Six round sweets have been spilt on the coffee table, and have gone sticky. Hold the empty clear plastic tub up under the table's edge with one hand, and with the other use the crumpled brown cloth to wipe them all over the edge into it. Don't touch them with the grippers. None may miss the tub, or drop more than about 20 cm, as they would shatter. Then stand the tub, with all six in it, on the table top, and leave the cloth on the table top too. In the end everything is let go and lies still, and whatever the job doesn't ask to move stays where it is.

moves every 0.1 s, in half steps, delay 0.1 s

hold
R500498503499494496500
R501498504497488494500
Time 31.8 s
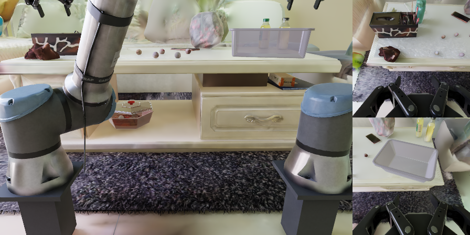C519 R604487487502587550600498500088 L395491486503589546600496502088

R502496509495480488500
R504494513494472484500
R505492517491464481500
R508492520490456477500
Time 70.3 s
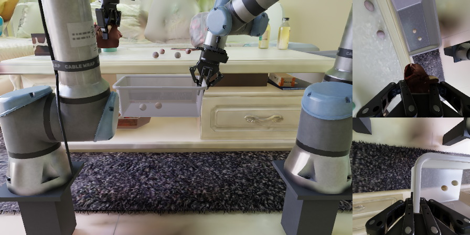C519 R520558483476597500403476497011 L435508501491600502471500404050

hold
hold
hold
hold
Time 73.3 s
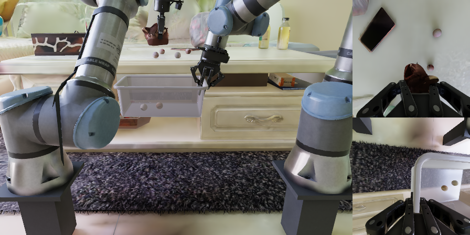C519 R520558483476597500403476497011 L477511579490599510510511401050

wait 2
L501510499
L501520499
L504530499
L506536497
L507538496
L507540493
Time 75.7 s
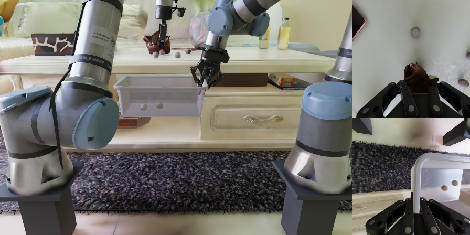C519 R520558483476597500403476497011 L480520561491599504510505401050

L506498451497500500490
L506498451497500500490
L506498451497500500490
L505498452497500500490
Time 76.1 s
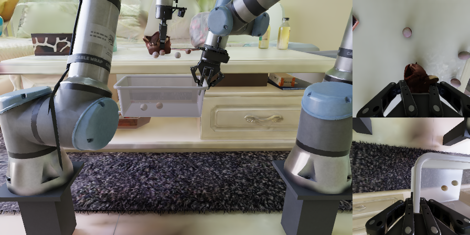C519 R520558483476597500403476497011 L481521555491600503510504401050

L505498452496500498490
L505498452
L505498452
L505498452497500500490
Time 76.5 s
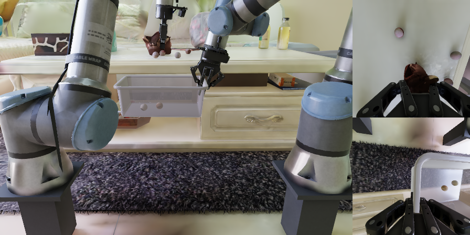C519 R520558483476597500403476497011 L481521549491600501510502401050

L505498452
L505498449
L505498449497500500490
L504496451
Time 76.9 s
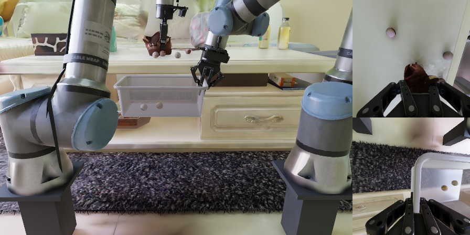C519 R520558483476597500403476497011 L482521544491600500510501400050

L504496451
L505496452
L505498452
L505498452
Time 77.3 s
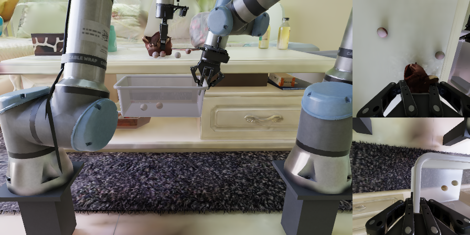C519 R520558483476597500403476497011 L482521538491600499510500400050

L506498451
L506498451
L505498449
L504498451
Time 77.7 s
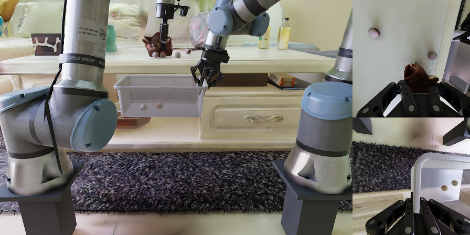C519 R520558483476597500403476497011 L483521532491600499510500400050

L504496451
L504496451
L505496452
L505498452
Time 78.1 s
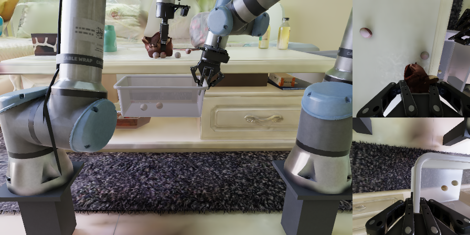C519 R520558483476597500403476497011 L483521526491600499510500400050

L506498451
L506498451
L506498451
L504498451
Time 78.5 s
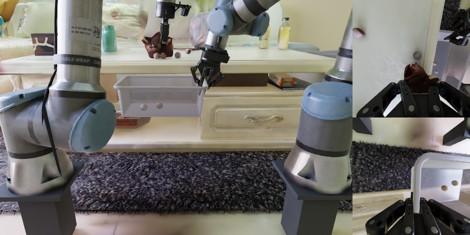C519 R520558483476597500403476497011 L484521521491600499510500400050

L504498451
L504498451
L504498451
L506498451
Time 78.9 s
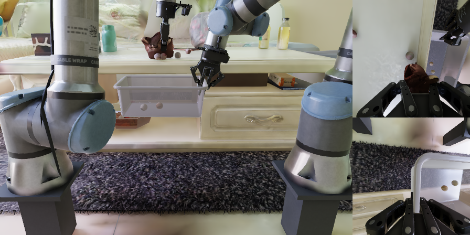C519 R520558483476597500403476497011 L484521515491600499510500400050

L506498451
L506498451
L505498452
L505498452
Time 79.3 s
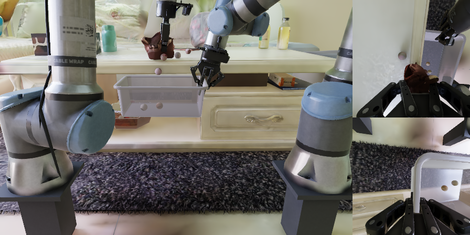C519 R520558483476597500403476497011 L485521509491600499510500400050

L503498462
L503476470
L501454477
L502432485
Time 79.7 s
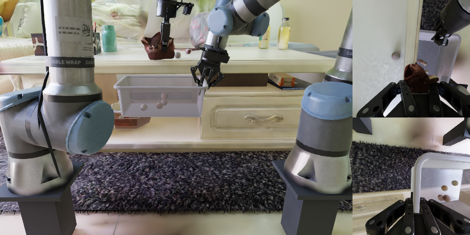C519 R520558483476597500403476497011 L485520504491600499510500400050

L500416492
L500430494
L500450497
L500468497
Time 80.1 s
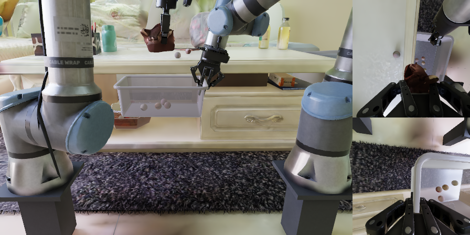C519 R520558483476597500403476497011 L486512503491600499510500400050

L501482499
L501490499
hold
hold
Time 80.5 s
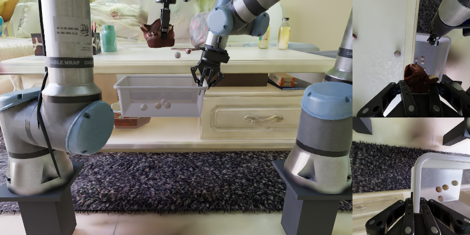C519 R520558483476597500403476497011 L486509503491600499510500400050

L500504500
L500506500
L499506501
L499506501
L500504500
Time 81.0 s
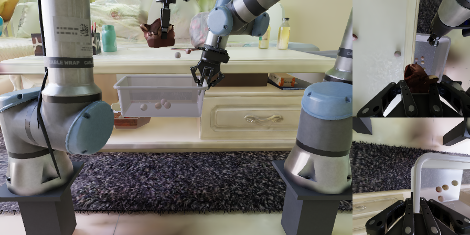C519 R520558483476597500403476497011 L486509503491600499510500400050

hold
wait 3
L502498509
L511492533501504499490
L524484570504506499490
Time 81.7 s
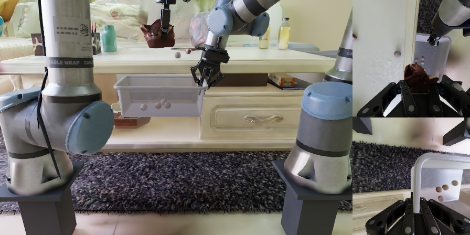C519 R520558483476597500403476497011 L486509503491600499510500400050

L540478615507510499490
L555474658513514499490
L568474693516516499490
L578480719518518499490
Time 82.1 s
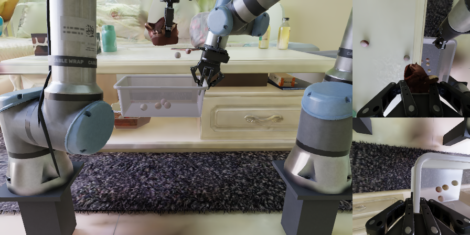C519 R520558483476597500403476497011 L490507515492600502506503400050

L586490736520520498490
L587502740521520500490
L586514736521520500490
L581526722520520501490
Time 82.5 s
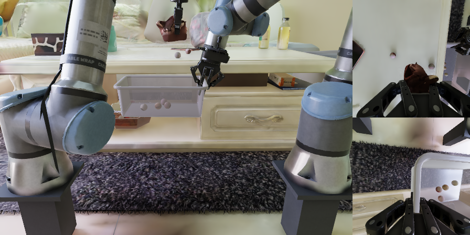C519 R520558483476597500403476497011 L500505542493599511498511401050

L573534699520520501490
L563538670517518501490
L551538635514514501490
L537530599511510500490
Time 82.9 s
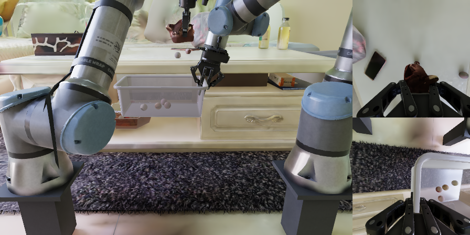C519 R520558483476597500403476497011 L508508567494598519491518402050

L526522563507506502490
L514514536
L509508519
L504504507
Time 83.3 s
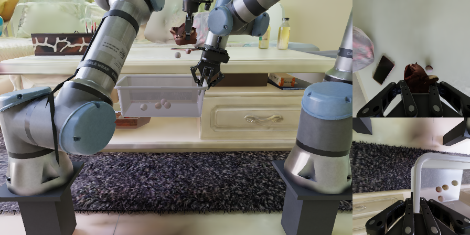C519 R520558483476597500403476497011 L512511576494597523487522403050

L503502503
hold
hold
hold
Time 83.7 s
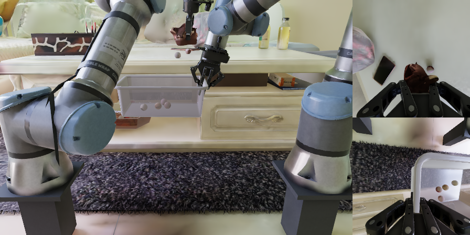C519 R520558483476597500403476497011 L512512577494597523487522403050

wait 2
R510500499 L500510500
R520500498 L499520501497500500490
R531500499 L500532503494500500490
R540500499 L500538503494500500490
R545500499 L499542496492500500490
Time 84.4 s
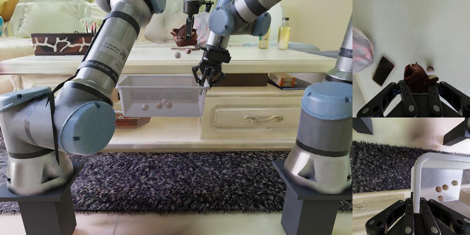C519 R522558483476597500403476497011 L513513577494597522487521403050

R545500499 L496542490490498501490
R548500499 L495532480487498501490
R548500499 L494524470487498501490
R548500499 L493516463487498501490
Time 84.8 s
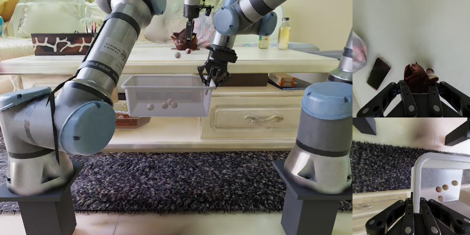C519 R527558483476597500403476497011 L513518576494598519487518402050

R548500499 L493510460487498501490
R547502498 L492502459487498501490
R545502499 L492498456487498501490
R534502499 L492498456487498501490
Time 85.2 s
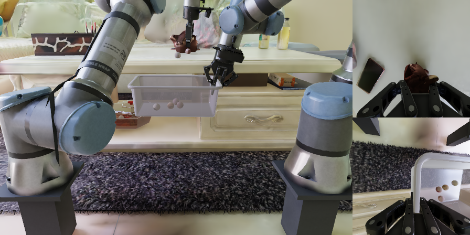C519 R533558483476597500403476497011 L512520571493599513487512402050

R523500498 L494498454487498501490
R514500498 L494498454490498501490
R507500499 L495498453490500501490
R504500499 L495498453490500501490
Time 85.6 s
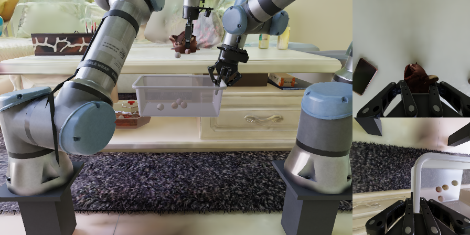C519 R536558483476597500403476497011 L511520566492599508488507401050

L495498453492500500490
L494498452493498501490
L494498452493498501490
L494498452494498500490
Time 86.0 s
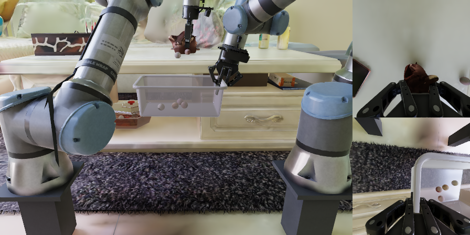C519 R537558483476597500403476497011 L510521561492600504488503401050

L494498452
L494498452496500501490
L494498452
L494498452
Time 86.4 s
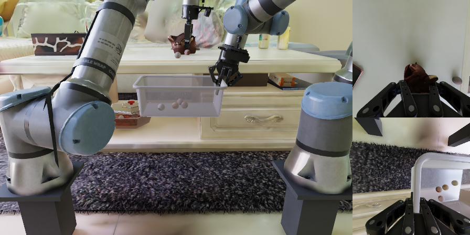C519 R537558483476597500403476497011 L510521555491600502488501401050

L494498452
L494496452
L494496452
L494496452
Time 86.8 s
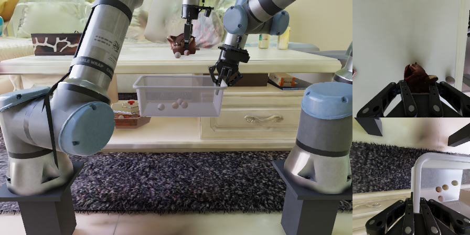C519 R537558483476597500403476497011 L509521550491600501488500401050

L494496452
L494496452
L494496452
L494496452
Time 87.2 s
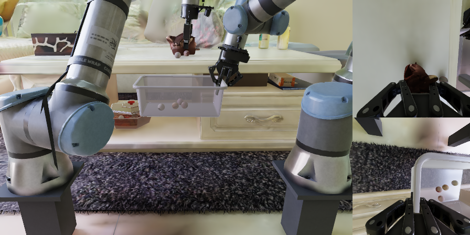C519 R537558483476597500403476497011 L508521544491600501488500401050

L494496452
L494496452
L494498452
L494498452
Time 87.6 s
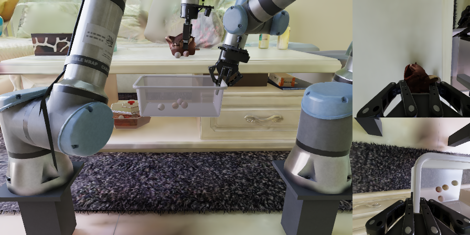C519 R537558483476597500403476497011 L508521538491600501488500401050

L494498452
L495498450
L495496450
L495496450
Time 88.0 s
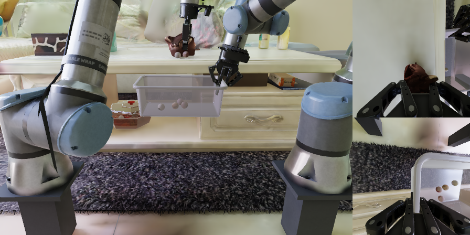C519 R537558483476597500403476497011 L507521533491600501488500401050

L494496452
L494496452
L494498452
L494498452
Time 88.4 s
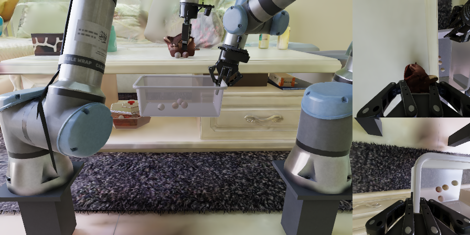C519 R537558483476597500403476497011 L506521527491600501488500401050

L494498452
L494498452
L494498452
L494498452
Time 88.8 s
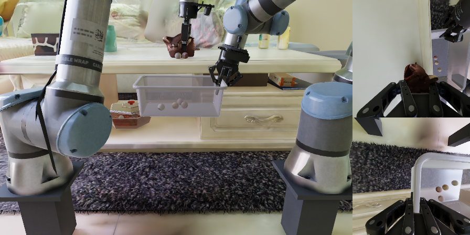C519 R537558483476597500403476497011 L506521521491600501488500401050

L494498452
L494498452
L495498450
L495498450
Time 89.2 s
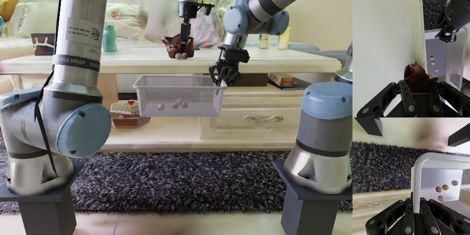C519 R537558483476597500403476497011 L505521516491600501488500401049

L495496450
L494496452
L494498452
L494498452
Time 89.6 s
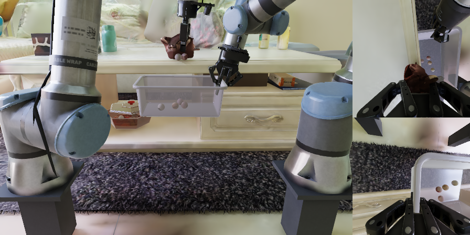C519 R537558483476597500403476497011 L504520510491600501488500401049

L495498453
L496498463
L497488473
L498480483
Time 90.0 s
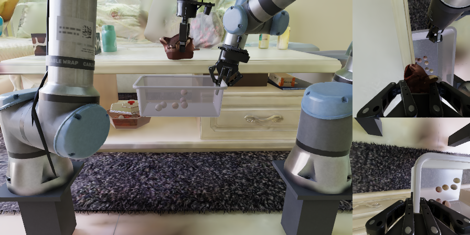C519 R537558483476597500403476497011 L504520505491600501488500401049

L499474487
L499472490
L499470493
L500470494
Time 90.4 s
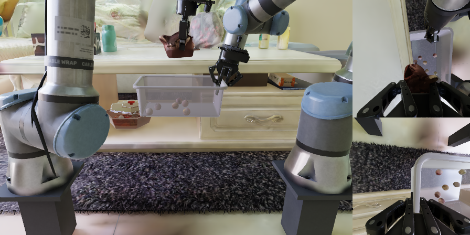C519 R537558483476597500403476497011 L504518503491600501488500401049

L499474496
L500476497
L500478497
L500480497
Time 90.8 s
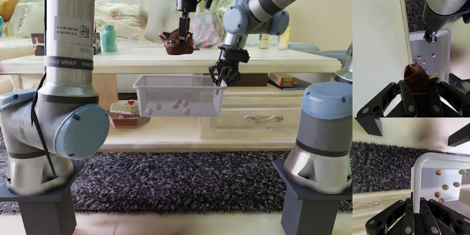C519 R537558483476597500403476497011 L504516503491600501488500401049

L499480499
L500482500
L500482500
L500484500
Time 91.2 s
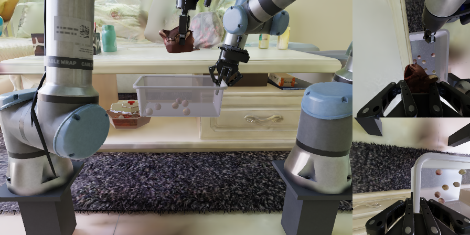C519 R537558483476597500403476497011 L504514503491600501488500401049

L500484500
L500486500
L499488499
L499488499
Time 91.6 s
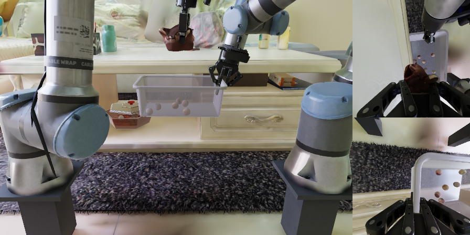C519 R537558483476597500403476497011 L504512503491600501488500401049

L499488499
L500488500
L500488500
L500488500
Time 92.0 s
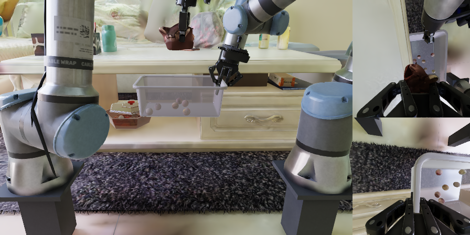C519 R537558483476597500403476497011 L504511503491600501488500401049

L500488500
L500490500
L499490499
L499492499
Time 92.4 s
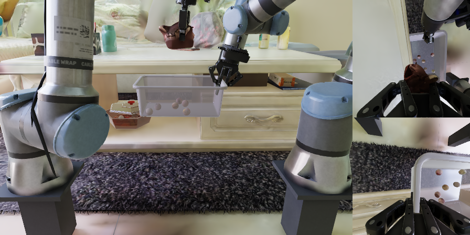C519 R537558483476597500403476497011 L504510503491600501488500401049

L499494499
L500496500
L500496500
hold
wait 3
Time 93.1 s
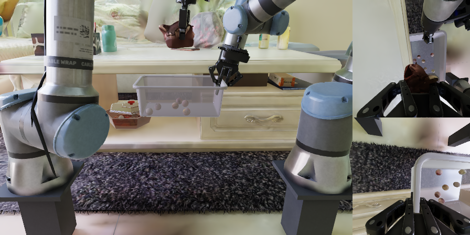C519 R537558483476597500403476497011 L504509503491600501488500401049

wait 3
L478506523496500501490
L417520576488500505490
L332542640476502509490
L343542630477502507490
L268556664467504508490
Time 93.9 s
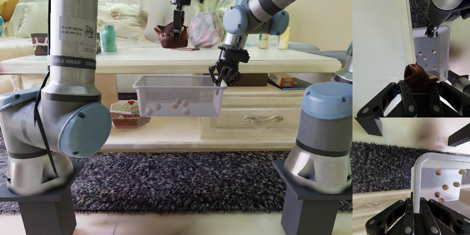C519 R537558483476597500403476497011 L495511510489599497488496401049

L316544622476502506490
L259556634467504503490
L313544598474502502490
L282548597472502499490
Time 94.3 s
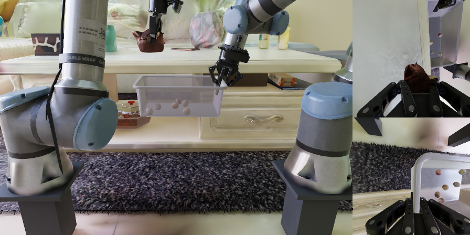C519 R537558483476597500403476497011 L471516527487598486488484402049

L307544576475502499490
L352534554482502498490
L402524533487502498490
L445514517493500498490
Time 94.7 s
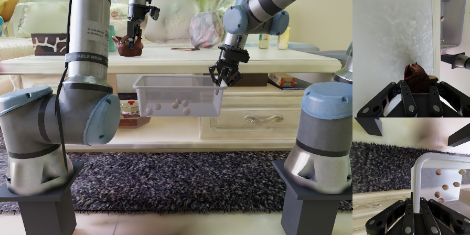C519 R537558483476597500403476497011 L448521537487596477487475404049

L473510509
L486508505
L491508502
L496508501
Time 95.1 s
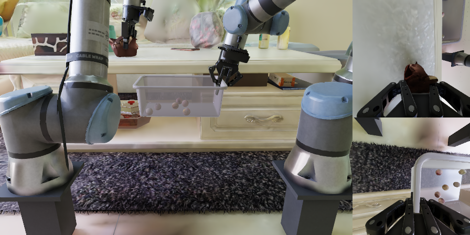C519 R537558483476597500403476497011 L444521538488596475487473405049

L497508500
L497508500
R499500487 L499508501499502501539
R500500476 L499506501499502501539
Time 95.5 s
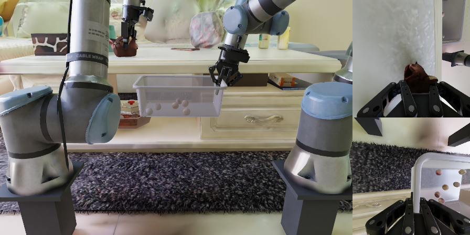C519 R537558483476597500403476497011 L444521538488596475487473405049

R500500465 L499506501499502501539
R501502456 L499506501499500501539
R502502452 L500506500497500500538
R502502460 L500504500499500499521
